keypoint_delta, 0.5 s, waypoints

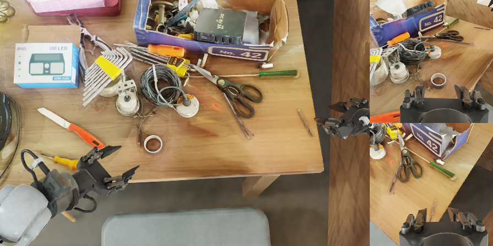R 316 976 323, -31 87 40, 76 -3 65, 46. L -129 987 223, 56 65 52, 68 0 -73, 62. Camera 1077, 0 96 30, 100 0 0

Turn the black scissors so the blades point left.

R350545579505507458478511471 L500500500503500496497500503
